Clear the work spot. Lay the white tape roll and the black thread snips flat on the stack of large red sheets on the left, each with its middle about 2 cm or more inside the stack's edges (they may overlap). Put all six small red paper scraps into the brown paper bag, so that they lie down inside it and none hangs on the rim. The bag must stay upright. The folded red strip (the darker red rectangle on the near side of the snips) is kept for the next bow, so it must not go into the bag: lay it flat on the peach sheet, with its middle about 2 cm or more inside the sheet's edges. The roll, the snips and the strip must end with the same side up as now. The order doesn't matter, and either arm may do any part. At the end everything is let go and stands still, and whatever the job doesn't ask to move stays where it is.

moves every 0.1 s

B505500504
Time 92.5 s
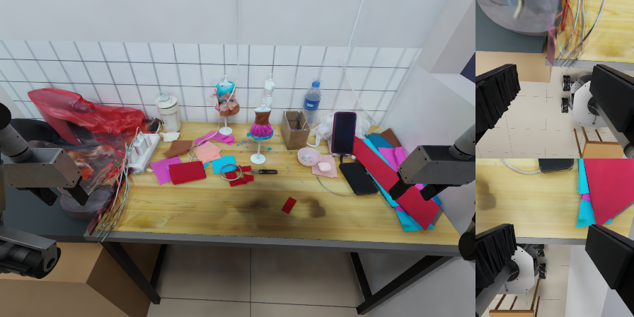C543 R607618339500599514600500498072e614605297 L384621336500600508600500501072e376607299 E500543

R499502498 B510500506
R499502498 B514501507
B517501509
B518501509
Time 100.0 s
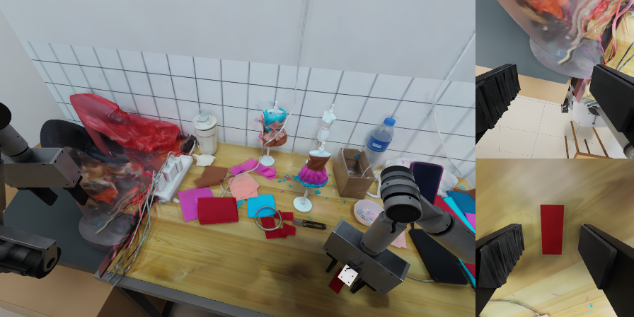C543 R568655303500600500429500571055e631610292 L391622339500600508600500501072e383608301 E500543

R500502500500500500495
R501502500500500500494
R501502500500500500495
R500501500500500500494
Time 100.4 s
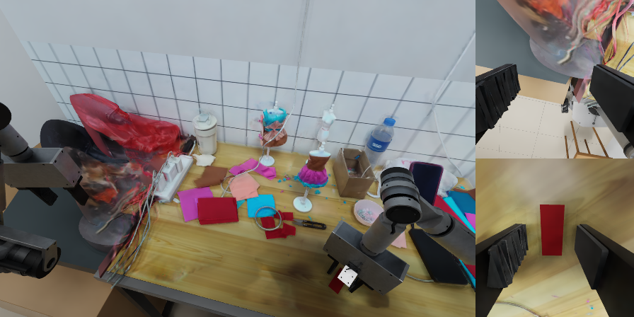C543 R569655303499600500429500571049e631610291 L391622339500600508600500501072e383608301 E500543

R500501500500500500495
R500502500
R500502500
R500502500
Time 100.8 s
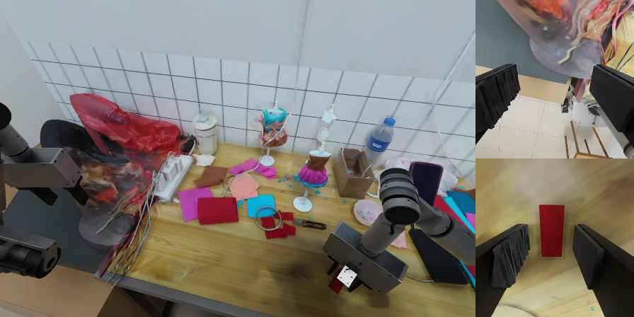C543 R568656303499600500429500571045e631610291 L391622339500600508600500501072e383608301 E500543

R500503500
R500503500
R501502499
R500502500
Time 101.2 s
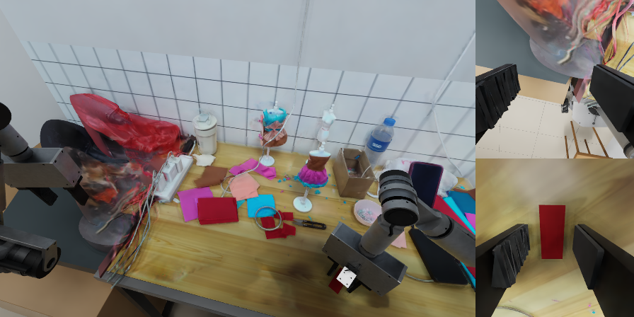C543 R569657303499600500429500571045e632611290 L391622339500600508600500501072e383608301 E500543

R500502500
hold
R500501500
R500502500
R500503500
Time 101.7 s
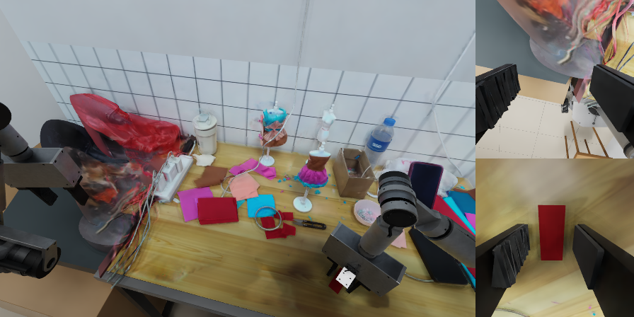C543 R568658303499600500429500571045e632611290 L391622339500600508600500501072e383608301 E500543

R500503500
R500502500
R500502500
Re499503495
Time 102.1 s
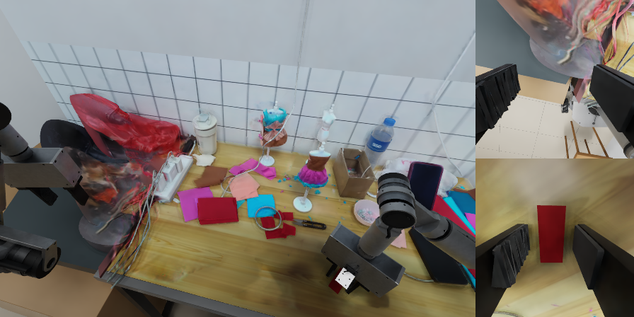C543 R568659303499600500429500571045e632611289 L391622339500600508600500501072e383608301 E500543

R501502500e499503495
R500502500
R500502500
R500503500
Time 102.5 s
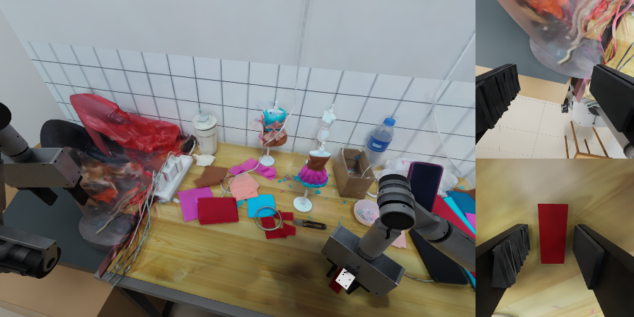C543 R569660303500600500429500571045e632611288 L391622339500600508600500501072e383608301 E500543

R500503500
R500502500
hold
R500501500
R500502500
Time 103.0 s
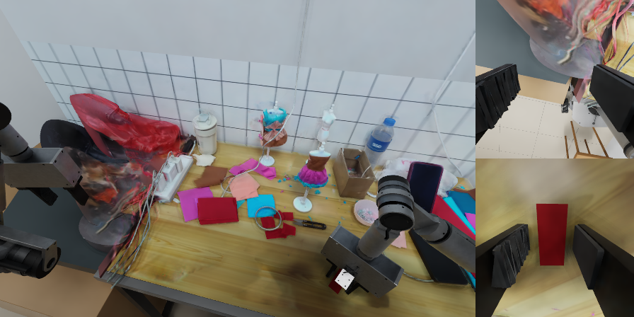C543 R569661303500600500429500571045e632612288 L391622339500600508600500501072e383608301 E500543

R500503500
R500503500
R500500500
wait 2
R500499500
R500498500
hold
R500501500
R500502500
R500501499500500500495
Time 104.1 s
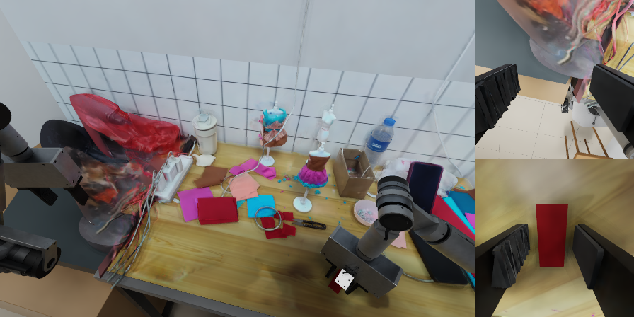C543 R569661303500600500429500571045e633612288 L391622339500600508600500501072e383608301 E500543

R500500500500500500495
R500500500500500500494
R500500500500500500495
R500500500500500500494
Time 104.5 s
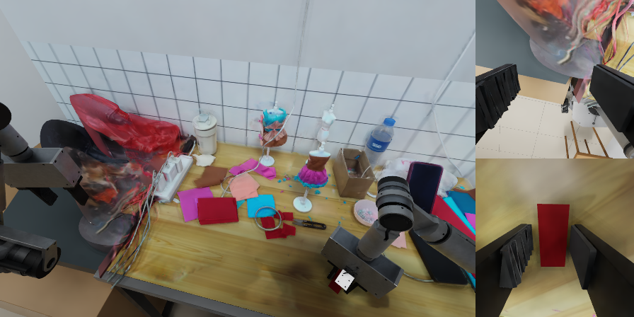C543 R569661303500600500429500571037e633612288 L391622339500600508600500501072e383608301 E500543

R500500500500500500495
R500500500500500500494
R500500500500500500495
R500500500500500500494
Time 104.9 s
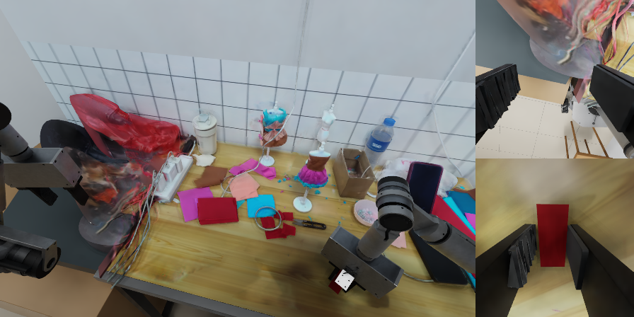C543 R569661303500600500429500571029e633612288 L391622339500600508600500501072e383608301 E500543

R500500500500500500495
R500500500500500500494
R500500500500500500495
R500500500500500500494
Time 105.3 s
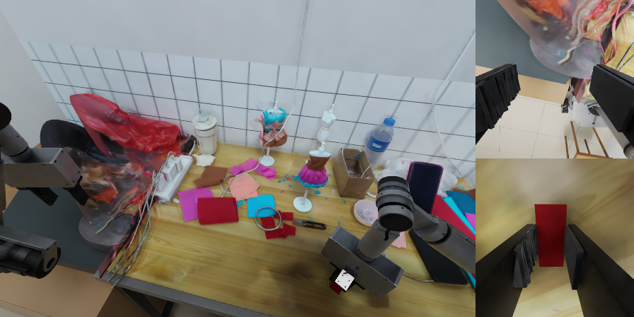C543 R569661303500600500429500571026e632612288 L391622339500600508600500501072e383608301 E500543

R500500500500500500495
R500500500500500500495
R498492500500500500507
R495483501
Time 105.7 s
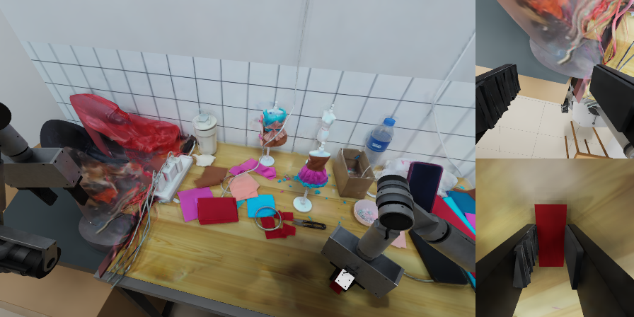C543 R568659303500600500429500571026e630612289 L391622339500600508600500501072e383608301 E500543

R480472506
R468465510
R478479507
R493495503
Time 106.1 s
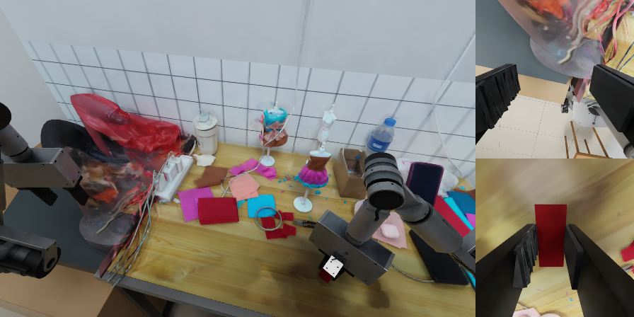C543 R559649306499600500429499570026e619611297 L391622339500600508600500501072e383608301 E500543

hold
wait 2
B505500503
B510499505
B514499507
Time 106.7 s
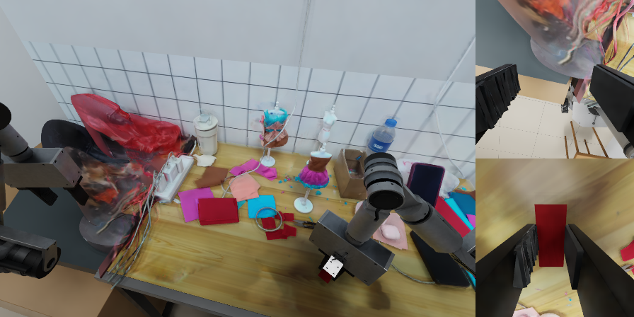C544 R553651306499600500429499571026e612613298 L384623340500600508600500500072e377610302 E500543

B517498508
B518499509
B518499509
B518499510
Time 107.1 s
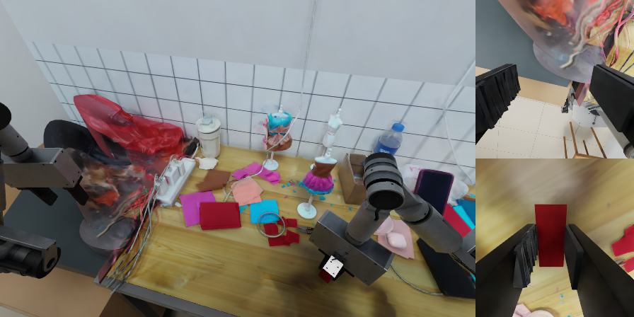C543 R556651307499600500429499571026e615613299 L387624341500600508600500500072e380610303 E500543

B518499510
B517498509
B513499507
B508499504
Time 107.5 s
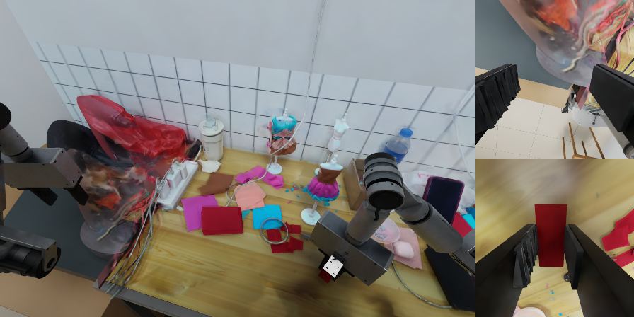C543 R561651305499600500430499572026e620613295 L393624341500600508600500499072e385610303 E500543

hold
hold
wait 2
R497500502500502501500e498500500
R488499509501508503500e494501500
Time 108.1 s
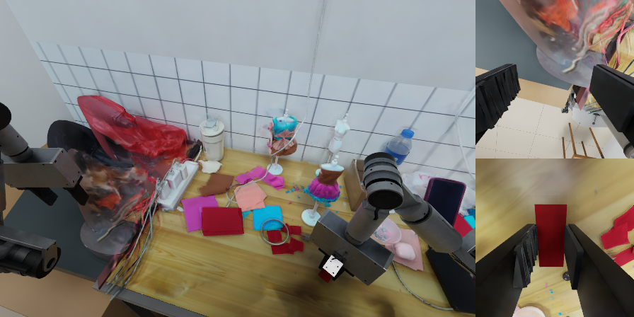C543 R560651306499600500433499574026e619613295 L393624341500600508600500499072e385610303 E500543

R478498519502515506500e488502501
R469497528503521508500e483503501
R463495536503527510500e478503501
R460494542502532512500e474503500
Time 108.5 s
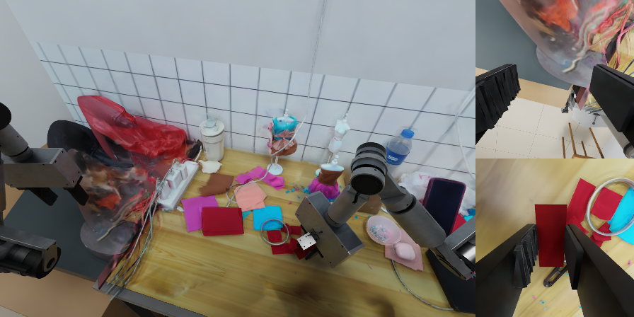C543 R547650320487599508465488593026e612615296 L393624341500600508600500499072e385610303 E500543

R460493546501535512500e471503499
R460493548501536513500e469502499
R463495549500537513500e469501498
R468498547498538512500e467500497
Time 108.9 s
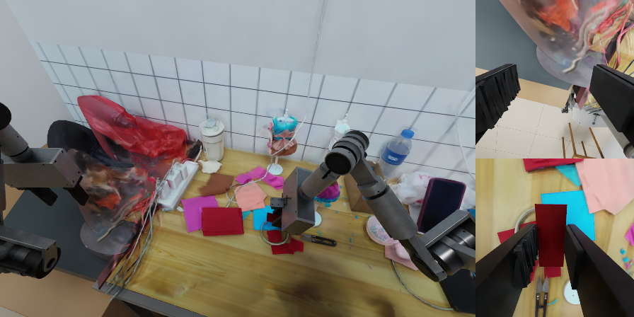C543 R532648340476595519518485597026e600615295 L393624341500600508600500499072e385610303 E500543

R471500543497537512500e467499496
R475504539496534511500e468498495
R479507533495531510500e470497494
R481509526495528509500e473497494
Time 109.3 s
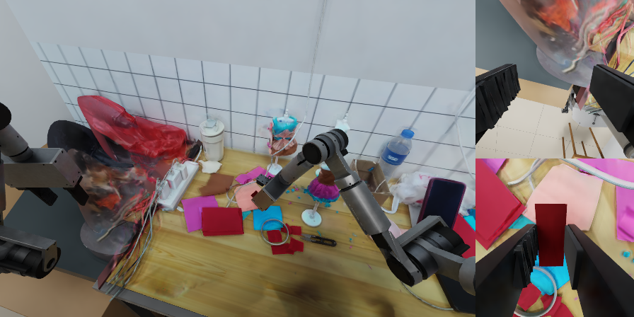C543 R521650360473592529572499570026e585614293 L393624341500600508600500499072e385610303 E500543

R484511520496525507500e476496494
R486511514496521505500e479496494
R489510509497516504500e483496495
R492508506498511503500e488498496
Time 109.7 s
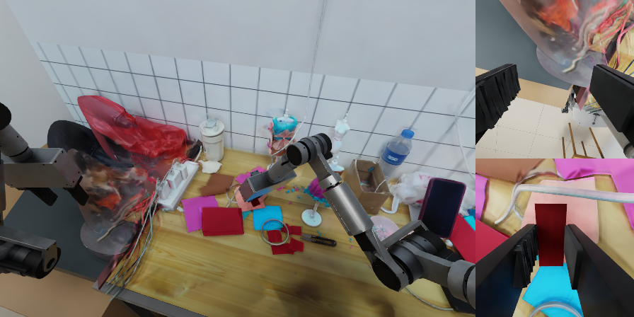C543 R516654366475591533588507547026e577613291 L393624341500600508600500499072e385610303 E500543

R496505503499506501500e493498498
R498501500e497499499
hold
hold
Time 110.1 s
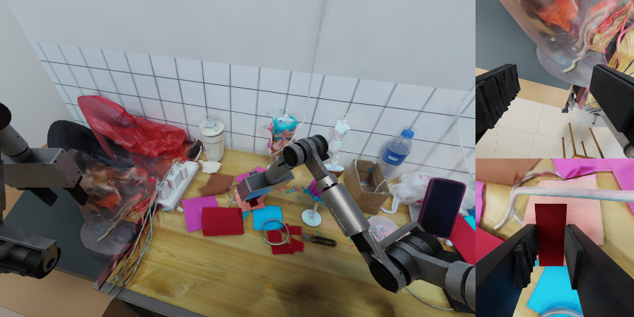C543 R515655366476591533590508542026e576613291 L393624341500600508600500499072e385610303 E500543

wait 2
R499506503
R498511505
R498509503
R499504501499500500514e505499505
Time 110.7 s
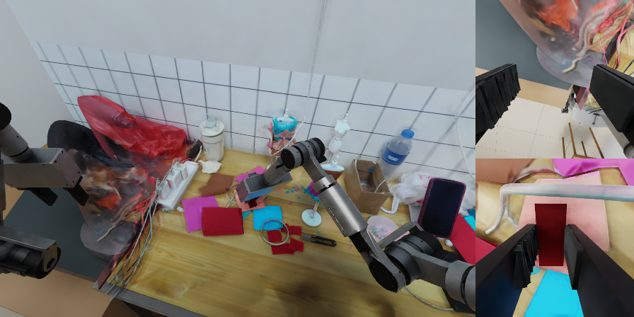C543 R514658368476591533590509542031e576613291 L393624341500600508600500499072e385610303 E500543

R500500500499500500511e505499505
hold
hold
hold
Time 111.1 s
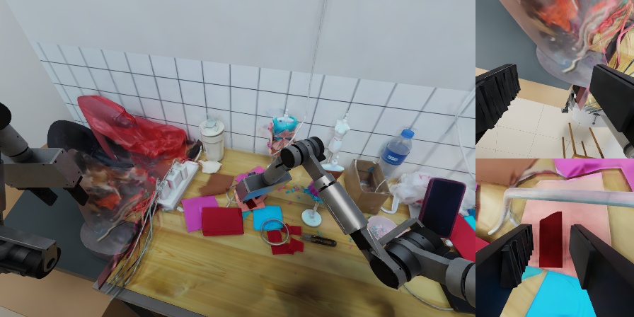C543 R514658368476591533590509542038e576612292 L393624341500600508600500499072e385610303 E500543

hold
R503489496
R506478492
R507470484
R508465475
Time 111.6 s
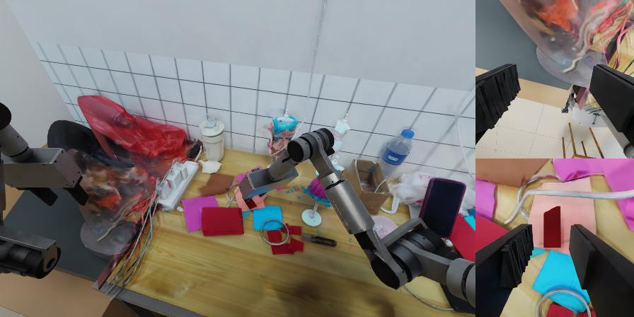C543 R517648362476592533590509542038e577612292 L393624341500600508600500499072e385610303 E500543

R504480485e507502502
R500496498e507500504
hold
hold
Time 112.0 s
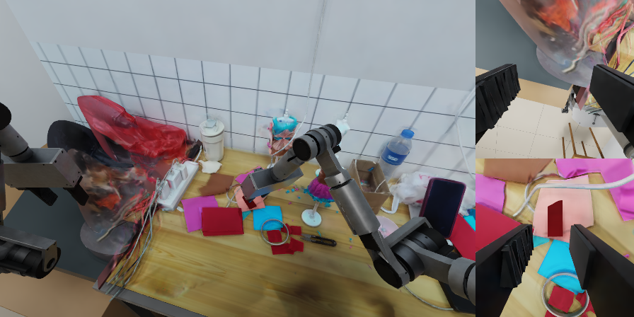C543 R518645359476592532590509542038e579613291 L393624341500600508600500499072e385610303 E500543

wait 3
R503505497501502499500e503504495
R509518487504507497500e506514481
R513529474507511495500e510523465
R511530463509513496500e512525455
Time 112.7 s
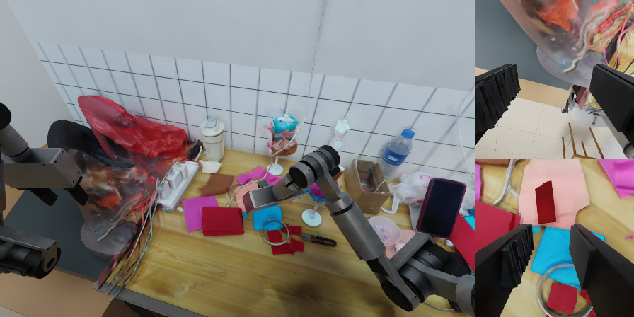C543 R521651354484590540595502532038e581618284 L393624341500600508600500499072e385610303 E500543

R508523458510512499500e513523451
R503513461509509501500e512517457
R500507473505505502500e507509473
R500503489e503503489
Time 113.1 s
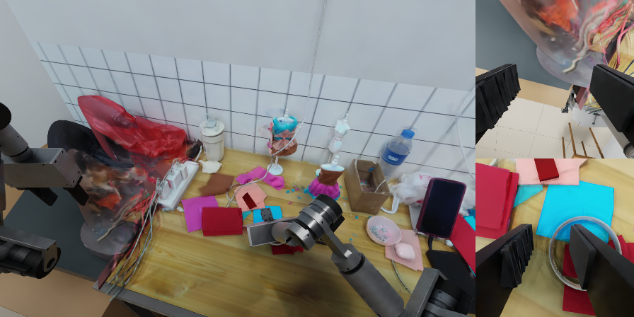C543 R522658339490584553598500519038e585626267 L393624341500600508600500499072e385610303 E500543

R501501498
hold
hold
hold
R499501499500500499486
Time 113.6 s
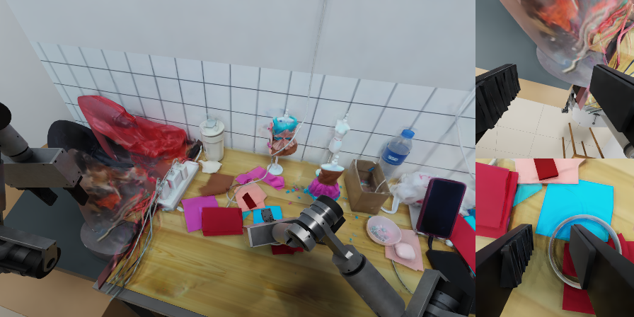C543 R523658339490584554598500518033e586626267 L393624341500600508600500499072e385610303 E500543

R499502498500500499486
R500502498e508499512
R500502499e510499516
R500501502
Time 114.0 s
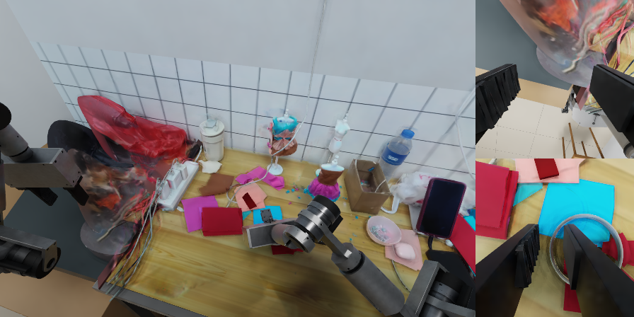C543 R522658339490584554598500518025e587625270 L393624341500600508600500499072e385610303 E500543

R500502501
hold
R501502500e508498513
R500502500e509498515
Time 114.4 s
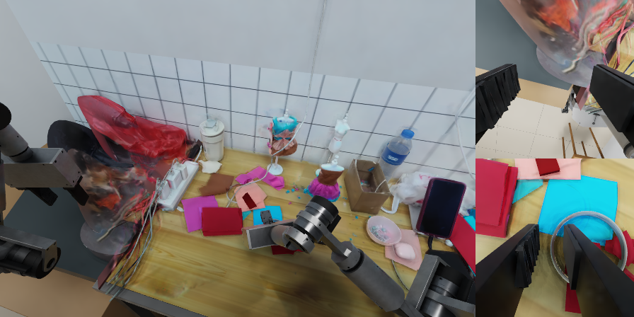C543 R522659339490584554598500518025e589625273 L393624341500600508600500499072e385610303 E500543

R500501502
R500502501
R500502500
R500502500e506498509
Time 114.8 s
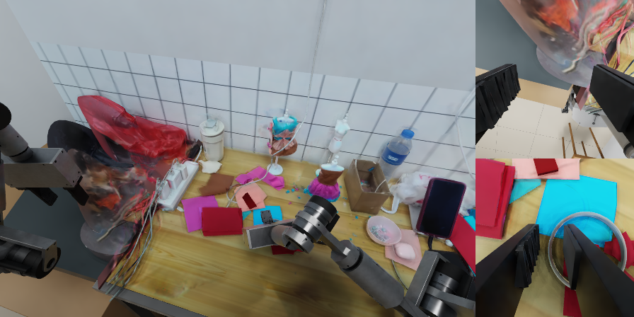C543 R522660339491584554598499518025e590625274 L393624341500600508600500499072e385610303 E500543

R500502500e507498511
R501501501
R501502500
R500502500
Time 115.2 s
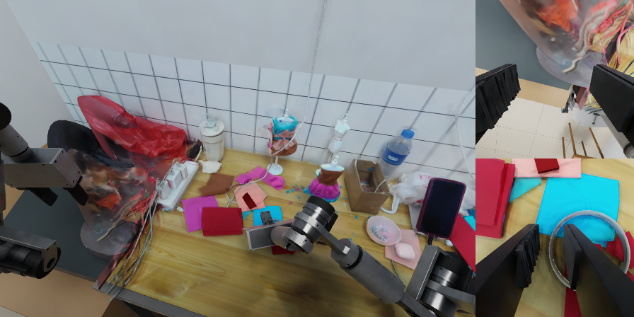C543 R522660339490584554598499518025e592624277 L393624341500600508600500499072e385610303 E500543

R500502500
R500503500e504498507
R500503500e505498509
hold
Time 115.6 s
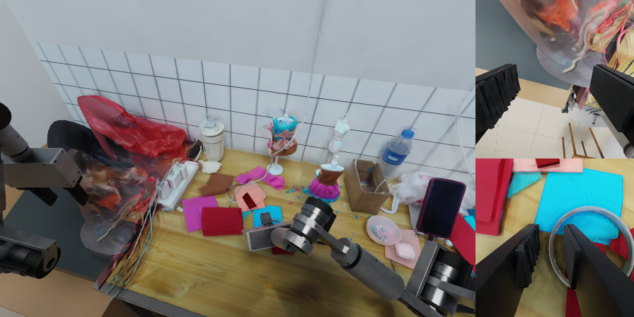C543 R522662338490584554598500518024e593624278 L393624341500600508600500499072e385610303 E500543

hold
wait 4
R500502500
R500502500500500500476
R500500500500500500476
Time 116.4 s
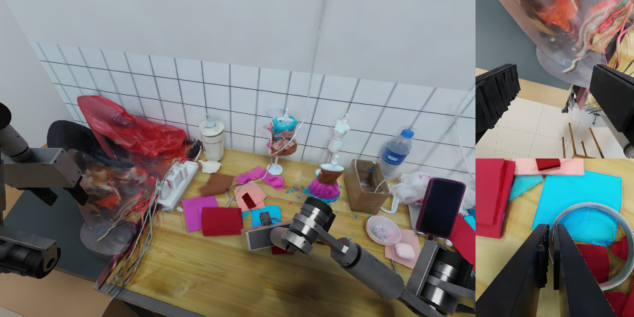C543 R522662339490583554598500518005e593624279 L393624341500600508600500499072e385610303 E500543

hold
hold
hold
R498490502
R495480505
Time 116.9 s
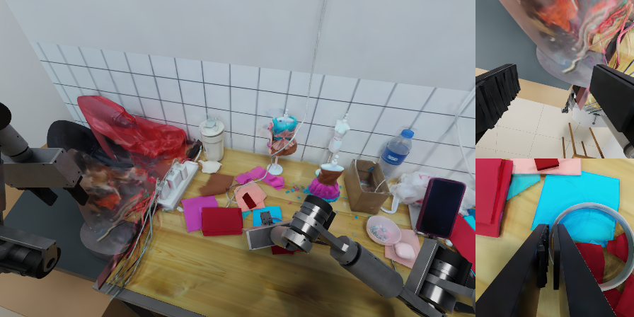C543 R522660339491584554598499518005e592623281 L393624341500600508600500499072e385610303 E500543

R483471519500492500496
R473465529500483500496e491480539
R484478519501490501496e496486526
R497493506
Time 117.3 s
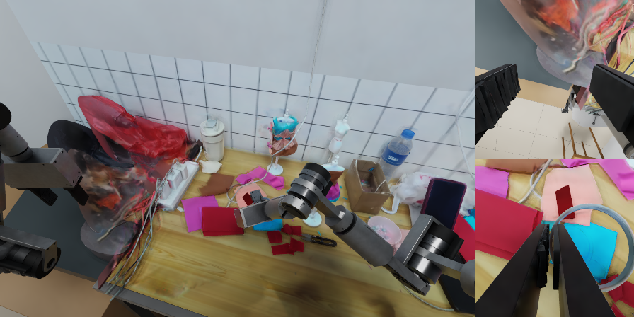C543 R515649348483583552595499532005e589618290 L393624341500600508600500499072e385610303 E500543

hold
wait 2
R495501500500498500497e498499501
R483504498499491499496e494498502
R469506495498484498497e489495504
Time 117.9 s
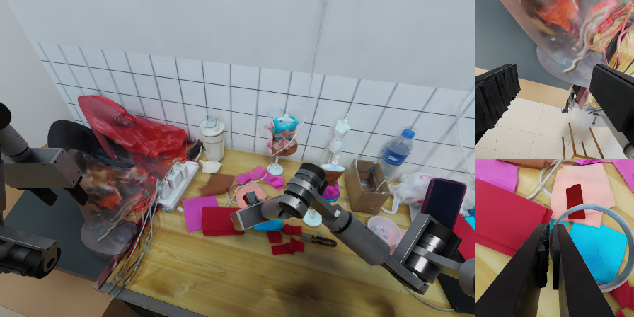C543 R510651346479585549591499541005e587617291 L393624341500600508600500499072e385610303 E500543

R458507493498479499497e486493506
R452507491499475500497e485492506
R452506489500475500497e484492506
R454504489500477501497e483491505
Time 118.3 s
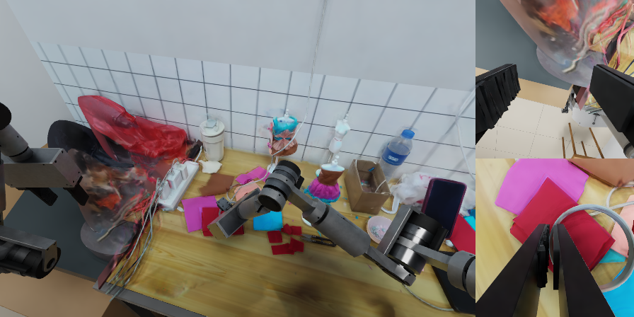C543 R489654343463585537569499572004e581614294 L393624341500600508600500499072e385610303 E500543

R459501490500480502497e485492504
R470500493501485502497e489494503
R483500496501491502497e494496502
R494500498e498499501
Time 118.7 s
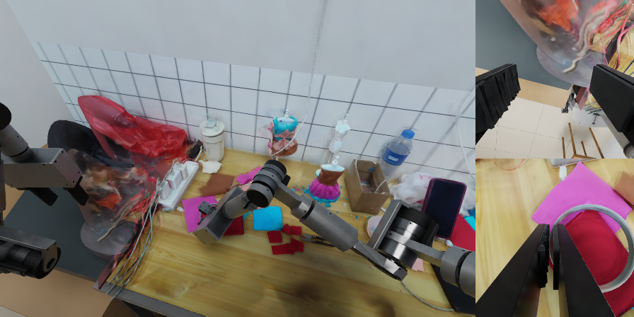C543 R478654340454584530554500584004e577612295 L393624341500600508600500499072e385610303 E500543

hold
hold
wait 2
R499506500
R499512501
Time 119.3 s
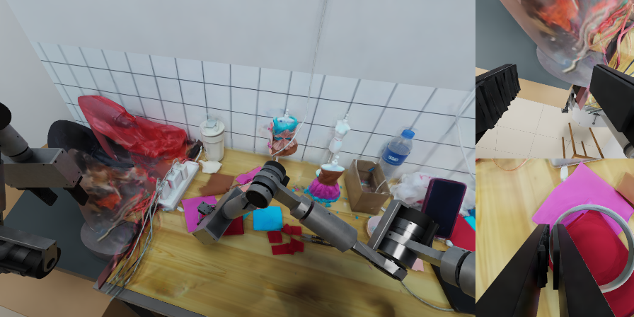C543 R477655340453583530554500584004e577612295 L393624341500600508600500499072e385610303 E500543

R500513500500501499497
R500507500500501499517
R500501500499500500517
hold
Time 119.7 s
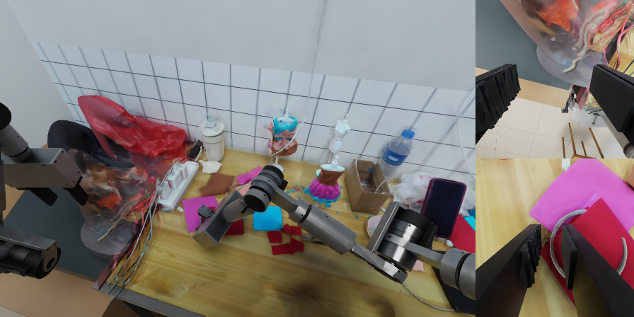C543 R477658340454584530554500584021e577612294 L393624341500600508600500499072e385610303 E500543

hold
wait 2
R500489500
R500478500
R511470495
